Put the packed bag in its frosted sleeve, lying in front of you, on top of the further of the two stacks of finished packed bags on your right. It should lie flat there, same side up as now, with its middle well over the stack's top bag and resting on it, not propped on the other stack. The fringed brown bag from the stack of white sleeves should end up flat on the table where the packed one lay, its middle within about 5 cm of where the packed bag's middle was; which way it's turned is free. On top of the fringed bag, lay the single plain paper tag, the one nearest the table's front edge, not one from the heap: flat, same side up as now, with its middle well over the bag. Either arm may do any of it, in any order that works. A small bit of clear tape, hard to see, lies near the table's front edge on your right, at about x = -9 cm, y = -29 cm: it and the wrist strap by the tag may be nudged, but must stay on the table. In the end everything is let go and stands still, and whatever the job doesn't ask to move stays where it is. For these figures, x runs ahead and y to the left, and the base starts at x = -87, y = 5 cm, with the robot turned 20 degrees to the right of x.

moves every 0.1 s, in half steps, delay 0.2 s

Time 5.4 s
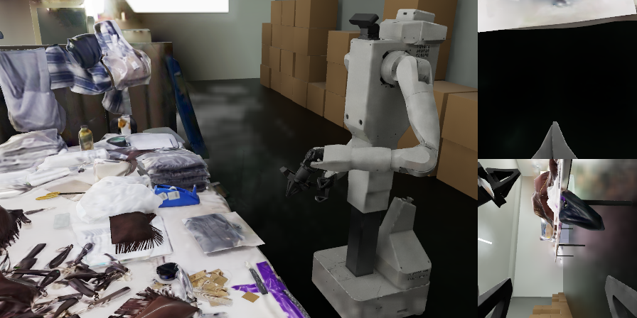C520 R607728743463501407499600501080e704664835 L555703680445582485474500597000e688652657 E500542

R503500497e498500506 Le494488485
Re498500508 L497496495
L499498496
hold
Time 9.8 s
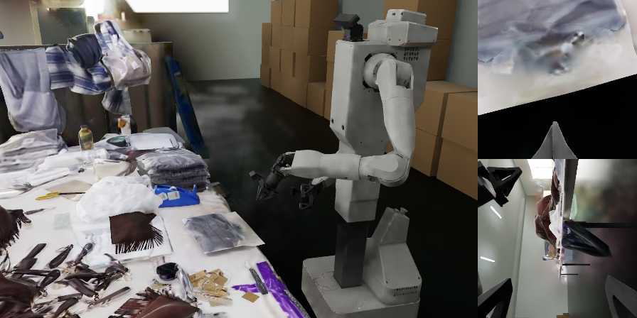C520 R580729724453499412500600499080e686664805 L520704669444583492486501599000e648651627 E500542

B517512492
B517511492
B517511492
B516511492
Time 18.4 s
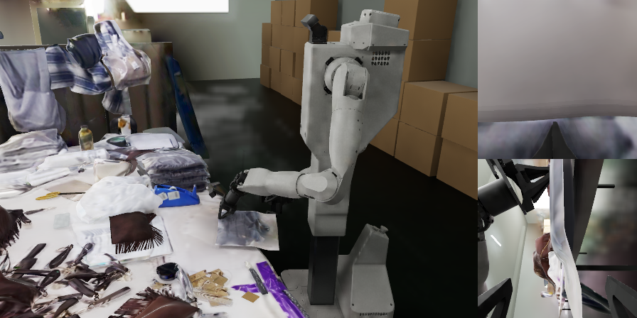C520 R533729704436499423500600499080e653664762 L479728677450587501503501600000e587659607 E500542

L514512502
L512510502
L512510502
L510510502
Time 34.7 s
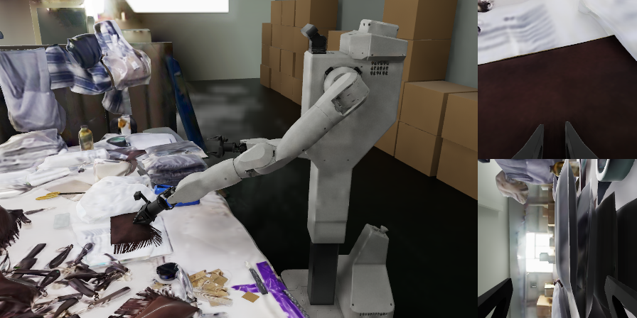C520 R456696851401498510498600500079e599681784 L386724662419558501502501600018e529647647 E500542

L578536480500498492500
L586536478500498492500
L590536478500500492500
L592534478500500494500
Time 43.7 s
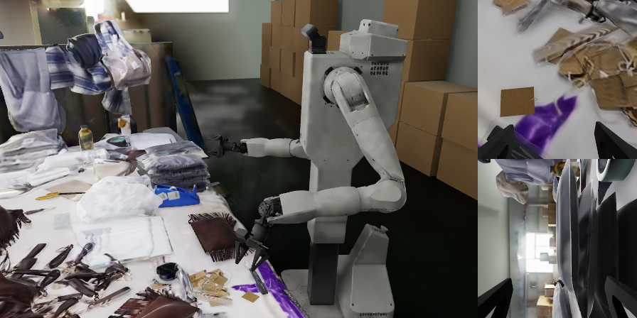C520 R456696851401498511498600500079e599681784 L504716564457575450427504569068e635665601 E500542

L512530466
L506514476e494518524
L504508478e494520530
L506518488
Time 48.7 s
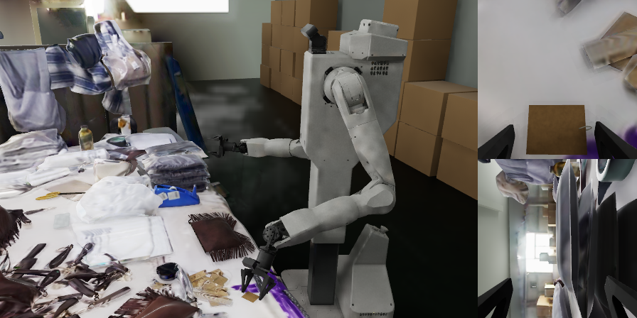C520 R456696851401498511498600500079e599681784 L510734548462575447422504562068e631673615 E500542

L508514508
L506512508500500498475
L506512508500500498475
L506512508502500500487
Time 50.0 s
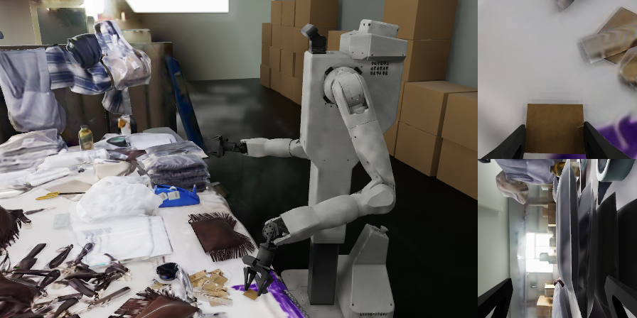C520 R456696851401498511498600500079e599681784 L510730549463577449422504562049e631674616 E500542

hold
L498498496
L498492490
L496492490
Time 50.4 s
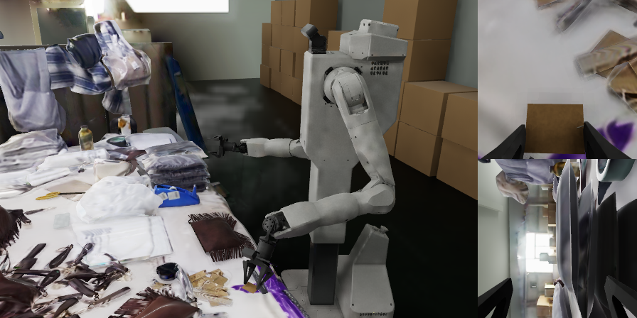C520 R456696851401498511498600500079e599681784 L510725549462577448422504562049e631674617 E500542

L498494492
L498496494
L498500496
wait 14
L492488524
L484472548
L474466568
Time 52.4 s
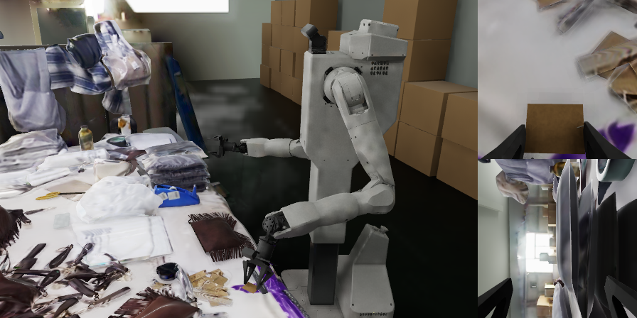C520 R456696851401498511498600500079e599681784 L510724548463576447421505562049e631674618 E500542

L472474578
L476486578504508502500
L474490574502512502500e494516538
L474498574502516500500e496514532
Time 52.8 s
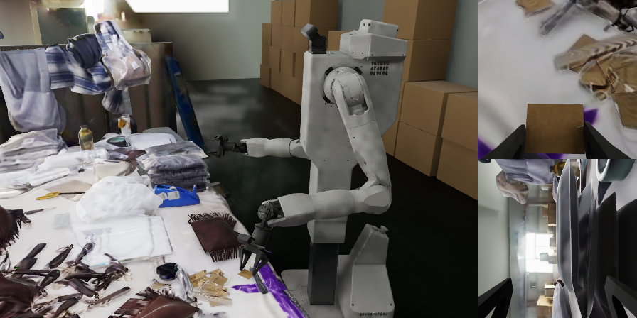C520 R456696851401498511498600500079e599681784 L506716559462575446422505562049e629676623 E500542

L472504576502516500500
L470506578504520500500
L472504570502520500500
L472504566500518500500
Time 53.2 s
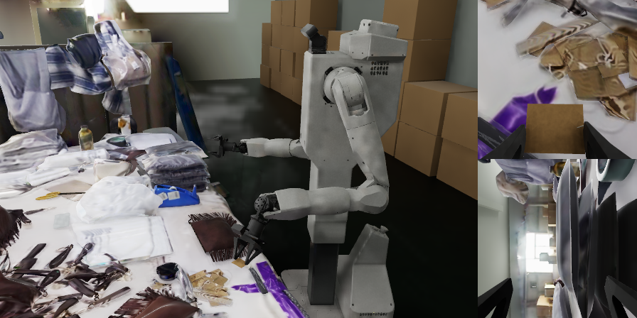C520 R456696851401498511498600500079e599681784 L500715574457576452429504570049e629678627 E500542

L472502564498518500500
L470504570500520500500
L470502570500520500500
L472500564500518500500
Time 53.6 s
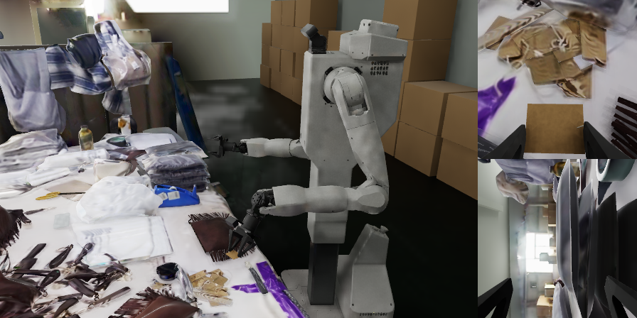C520 R456696851401498511498600500079e599681784 L494716588451576458439504579049e629678627 E500542

L470502566500518500500
L470502568500518500500
L470502570500520500500
L470500568500520500500
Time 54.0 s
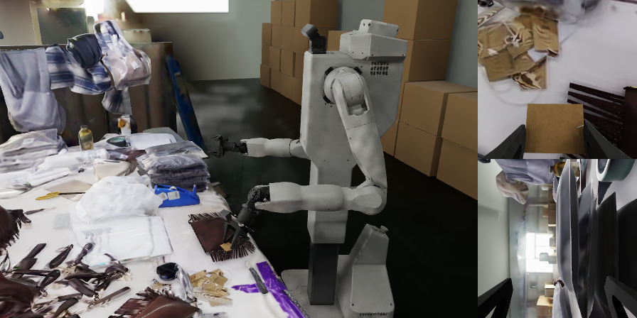C520 R456696851401498511498600500079e599681784 L489716601446576465450504586049e627678626 E500542

L470500566500518500500
L470500564500518500500
L470502566500520500500e472498474
L470504566500520500500e470498470
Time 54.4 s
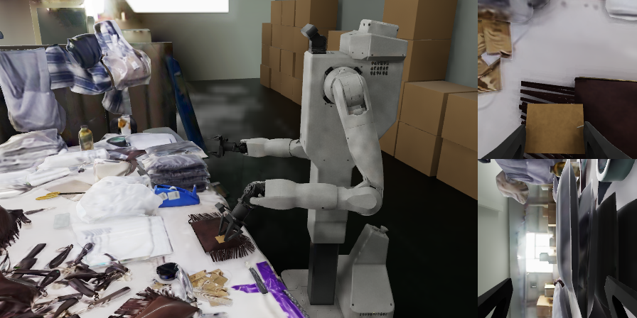C520 R456696851401498511498600500079e599681784 L483715616441576472462504592049e623678624 E500542

L470502562500518500500
L468504562500518500500
L468506566500518500500
L474520568500512500500e464502490
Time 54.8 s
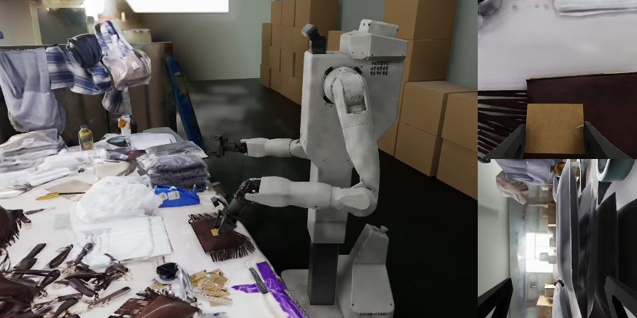C520 R456696851401498511498600500079e599681784 L477716629438576481475504597049e617677621 E500542

L476530560e464506502
L476538556
L478542554
L484534542
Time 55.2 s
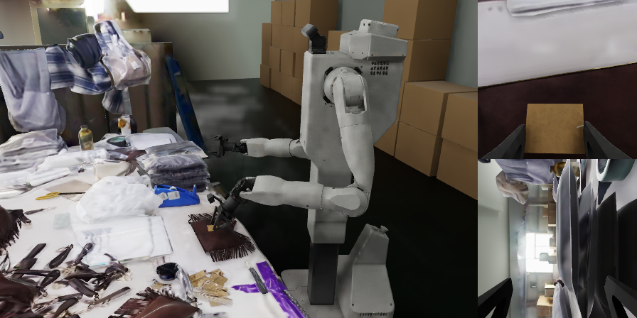C520 R456696851401498511498600500079e599681784 L472720643437576485483505598049e611678621 E500542

L494528530
L498516510502502500521
L498508502500502500521
L498502500500500500513
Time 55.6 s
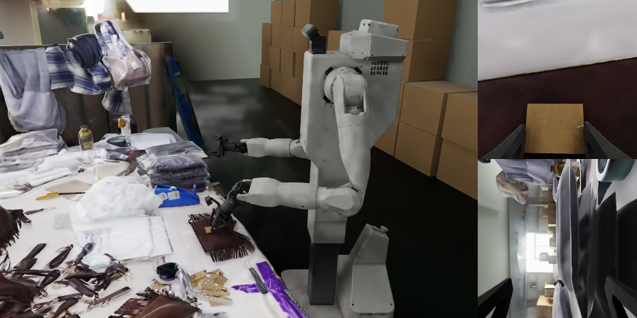C520 R456696851401498511498600500079e599681784 L470726650437576485483504598052e608679625 E500542

hold
L502504504
R500504500 L502506504
L510480504
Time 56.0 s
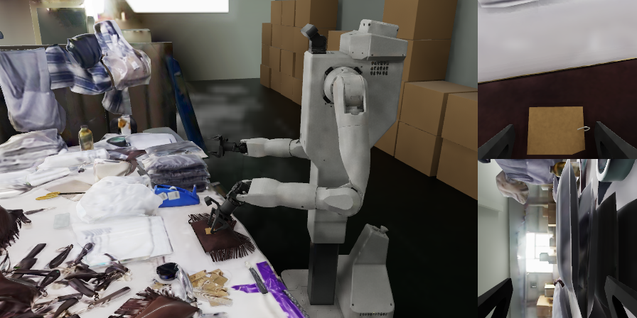C520 R456696851401498511498600500079e599681784 L469726650437576486483505598068e607679625 E500542

L516454504
L530444506
L544454510
L556466510
L558468510
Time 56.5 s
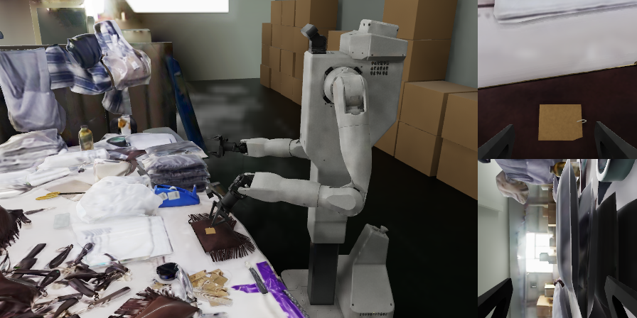C520 R456696851401498511498600500079e599681784 L472716649436575485482505598068e610679625 E500542

L558466508
L556464508
L536482506
L516500506
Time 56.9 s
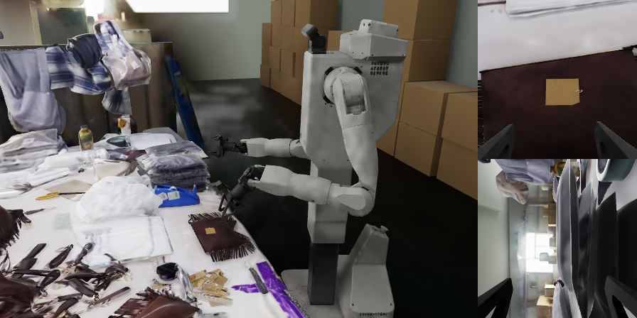C520 R456696851401498511498600500079e599681784 L482707650436576485483505598068e619679624 E500542

L504510502
L502506502
R500504500 L502506500
L500504502
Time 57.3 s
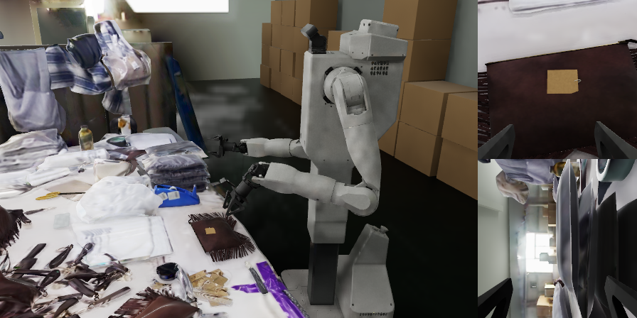C520 R456696851401498511498600500079e599681784 L486705651436576485483505598068e622678625 E500542

hold
L500504502
hold
hold
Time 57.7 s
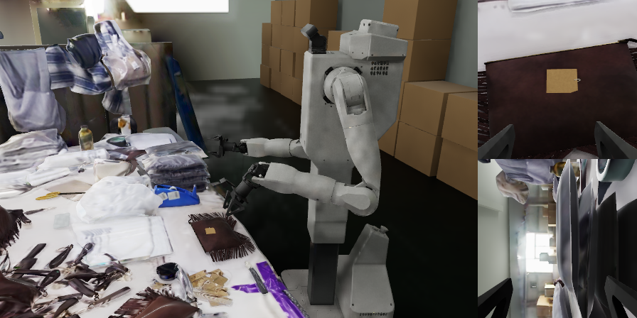C520 R456696851401498511498600500079e599681784 L486706651437576486483504598068e622678625 E500542

hold
hold
hold
hold
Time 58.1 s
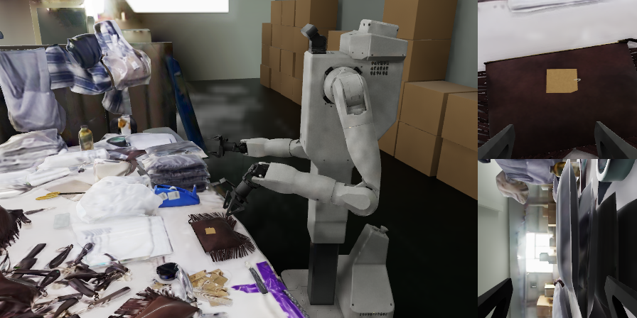C520 R456696851401498511498600500079e599681784 L486706651437576486483504598068e622678625 E500542

hold
hold
hold
hold
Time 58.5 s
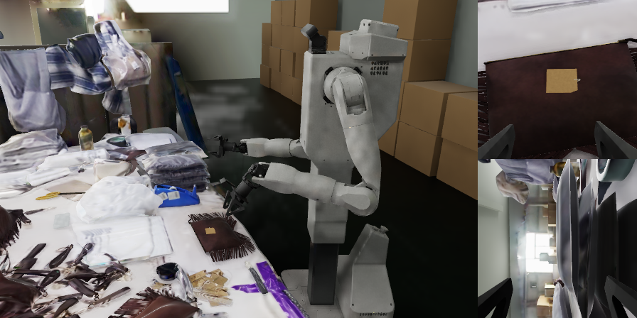C520 R456696851401498511498600500079e599681784 L486706651437576486483504598068e622678625 E500542

hold
hold
hold
hold
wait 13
done
